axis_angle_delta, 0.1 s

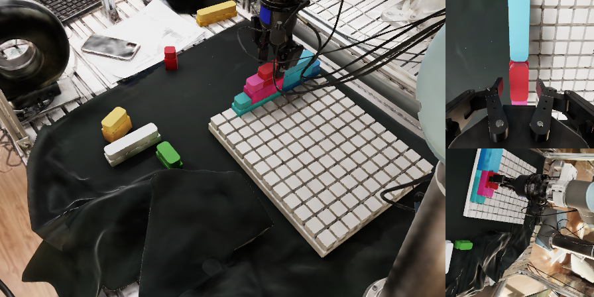R 564 -133 134, -1 0 -100, -100 9 1, 56. Camera 133 387 716, 45 -40 -80, -65 -76 2

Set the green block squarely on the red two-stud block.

position: 0.0 0.0 2.7; rotation: -0.36 -0.93 0.09 0.2; gripper: 5.6
